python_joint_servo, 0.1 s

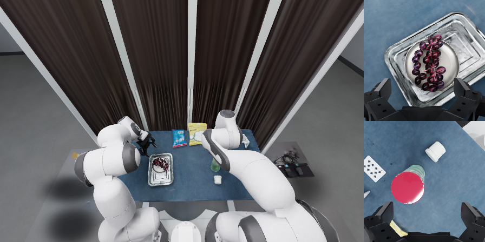R joints -1 -25 9 -144 4 119 98, 400 -188 297, 0 -1 -100, -67 74 0, 85. L joints 14 14 -3 -125 -27 118 100, 486 257 142, -20 -47 -86, -90 43 -2, 82. Camera -105 2 1150, 66 3 -75, 1 -100 -3
right.servo_j([-0.011, -0.436, 0.151, -2.515, 0.069, 2.078, 1.719])
right.gripper.move(0.085)
left.servo_j([0.243, 0.249, -0.051, -2.177, -0.478, 2.055, 1.738])
left.gripper.move(0.082)

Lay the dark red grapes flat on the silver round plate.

left.servo_j([0.241, 0.236, -0.045, -2.181, -0.458, 2.038, 1.718])
